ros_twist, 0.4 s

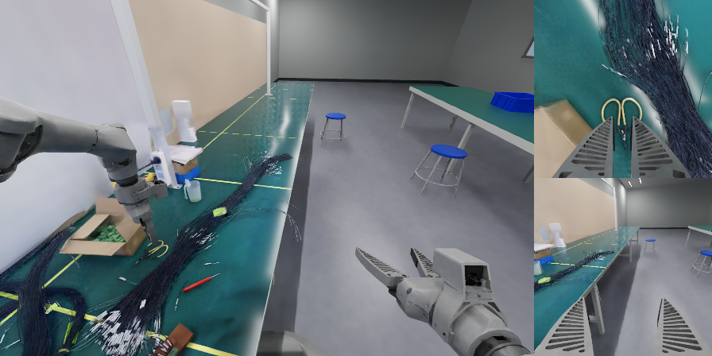R 215 -252 227, 93 1 -37, 0 -100 -3, 119. L 423 429 61, 0 0 -100, -69 -72 0, 28. Base. Camera -116 25 639, 85 0 -53, -1 -100 -1

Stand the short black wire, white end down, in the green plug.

right_twist: {linear: {x: 0.000, y: 0.000, z: 0.000}, angular: {x: 0.00, y: 0.00, z: 0.00}}
right_gripper: {position: 0.119}
left_twist: {linear: {x: -0.035, y: -0.017, z: 0.077}, angular: {x: 0.03, y: 0.01, z: -0.49}}
left_gripper: {position: 0.029}
cmd_vel: {linear: {x: 0.000, y: 0.000}, angular: {z: 0.000}}
